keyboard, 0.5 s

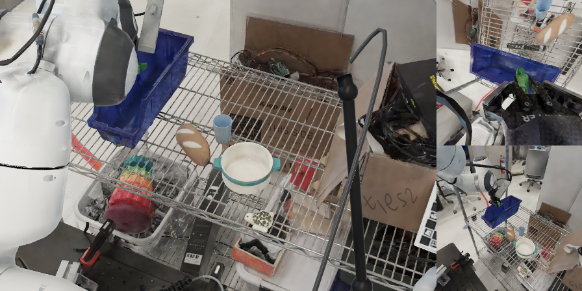R -217 891 1108, 11 95 31, -10 32 -94, 32. Camera 1079, 0 73 69, 100 1 0

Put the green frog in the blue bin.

> a8 f2 w2 i1 q1 x32
